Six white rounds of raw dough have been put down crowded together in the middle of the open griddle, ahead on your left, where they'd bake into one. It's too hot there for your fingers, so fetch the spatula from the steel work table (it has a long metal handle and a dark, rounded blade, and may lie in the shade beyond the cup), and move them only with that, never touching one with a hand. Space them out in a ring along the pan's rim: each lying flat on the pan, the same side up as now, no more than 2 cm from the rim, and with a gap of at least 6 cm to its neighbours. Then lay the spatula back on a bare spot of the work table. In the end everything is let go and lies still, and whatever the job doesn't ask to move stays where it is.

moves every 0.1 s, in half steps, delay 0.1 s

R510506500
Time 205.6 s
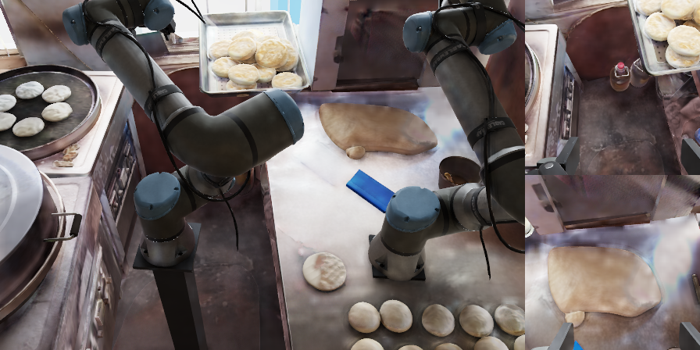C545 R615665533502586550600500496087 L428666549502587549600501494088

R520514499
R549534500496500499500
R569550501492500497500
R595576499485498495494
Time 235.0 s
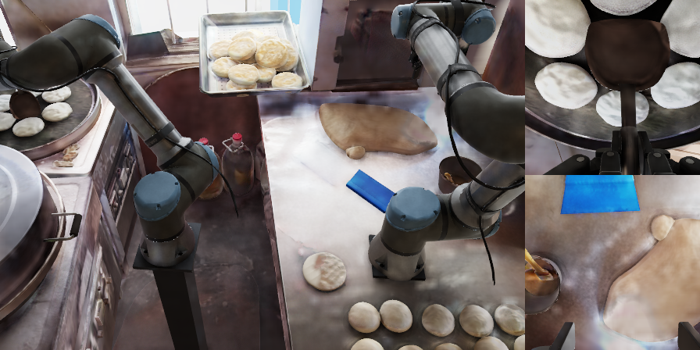C545 R621697535497600505436495577086 L286738611484584552404500471018

L521498431
L521498433
L518498438
L514498454
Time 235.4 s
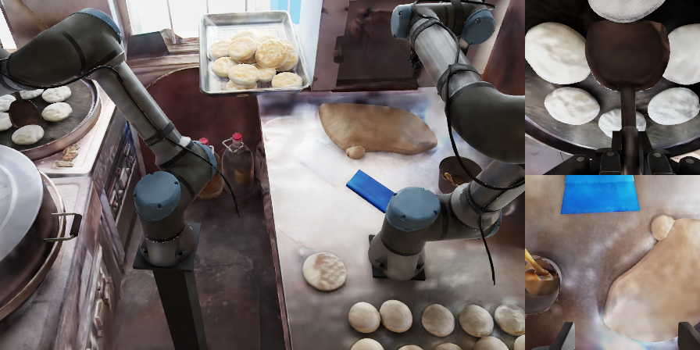C545 R621697535497600505436495577086 L290738599484584552404500471018

L510498465
L505498485
L501498492
hold
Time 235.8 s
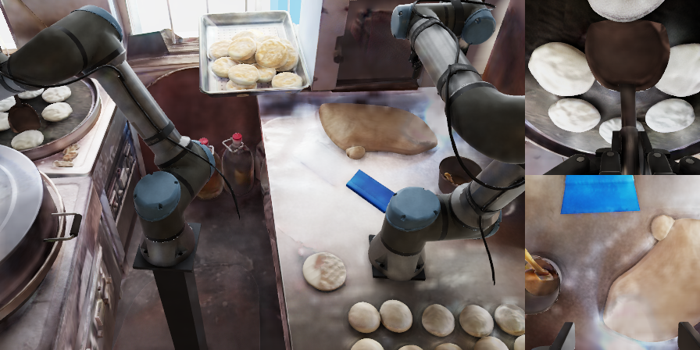C545 R621697535497600505436495577086 L291738593484584552404500471018

hold
L500498512500504500490
L500498522500510500490
L506498539502530500490
L513500545502546498490
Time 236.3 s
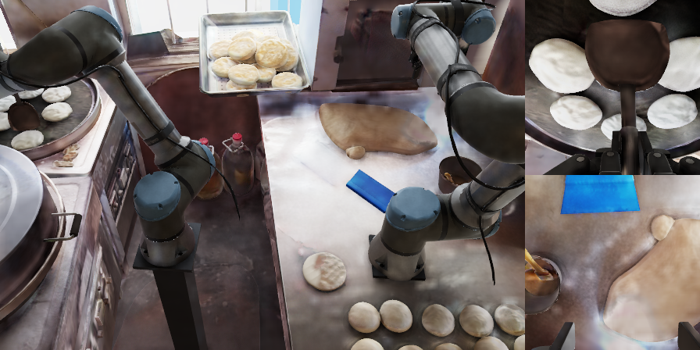C545 R621697535497600505436495577086 L291737595486584553403500475018

L521498548502566498490
L523498544500574498490
L532504550491578505490
L542510555484574510490
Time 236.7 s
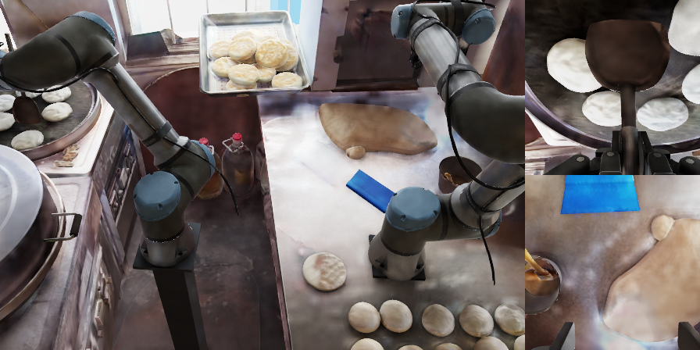C545 R621697535497600505436495577086 L295737603509584554401501515018

L556522556472570522490
L560528552469566529490
L563538547468562537490
L560542540472562538490
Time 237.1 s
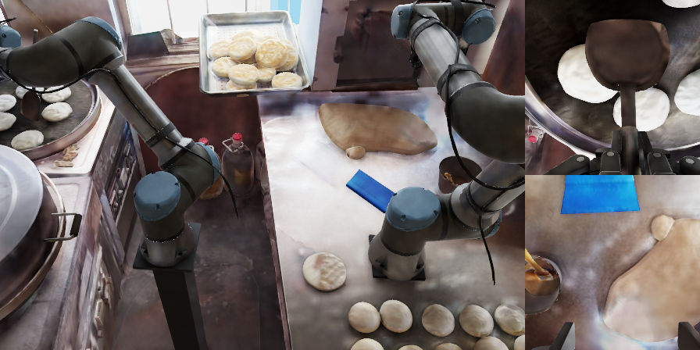C545 R621697535497600505436495577086 L304740613516593533418494556018

L526538541477544527490
L488530547483528516490
L453518525493508505490
L446514497
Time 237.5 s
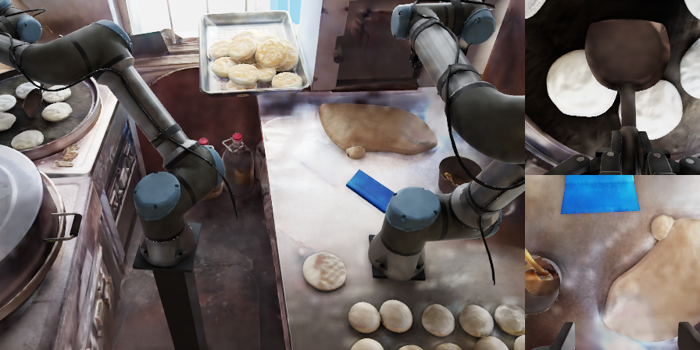C545 R621697535497600505436495577086 L307745620507598518436491576018

L441508466
L440506460
L443504452
L443504454
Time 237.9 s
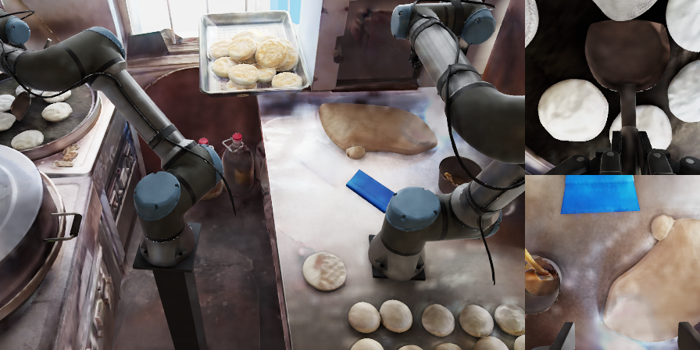C545 R621697535497600505436495577086 L297746615507598518437491577018

L443504452
L443504452
L445504455
L448504457
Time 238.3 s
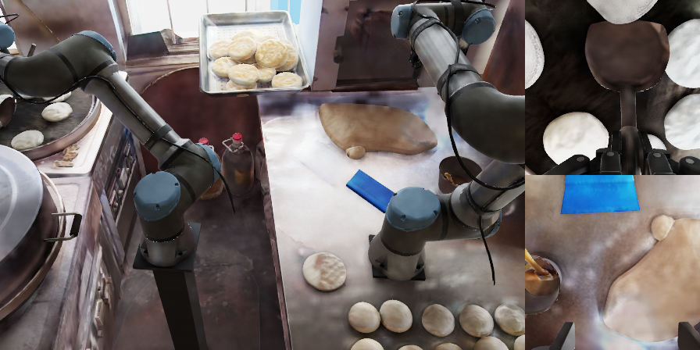C545 R621697535497600505436495577086 L286746607507598518437491577018

L460504469
L472504475
L485506490
L493506493
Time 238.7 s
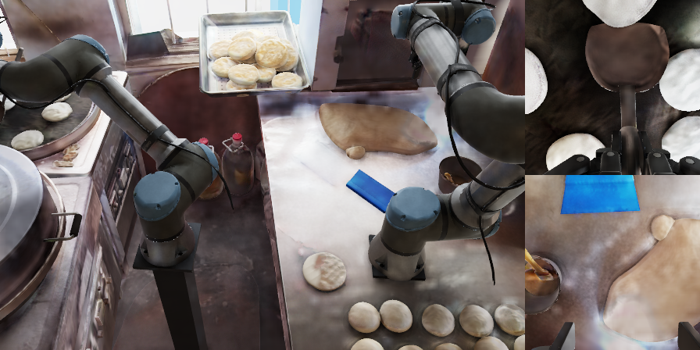C545 R621697535497600505436495577086 L279746601507598518437491577018

L498504500
hold
hold
L500504500
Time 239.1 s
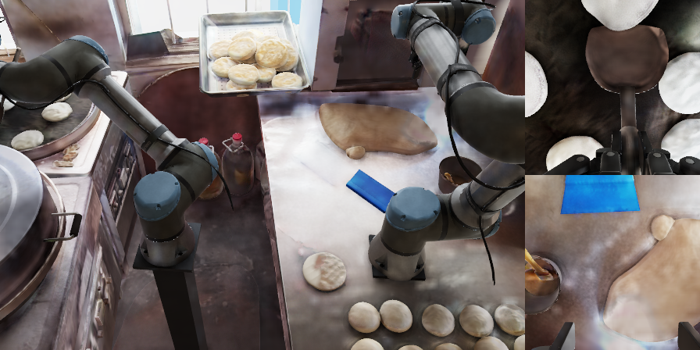C545 R621697535497600505436495577086 L279746601507598518437491577018

L500504500
hold
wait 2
L509504506496504501490
L518506511493506503490
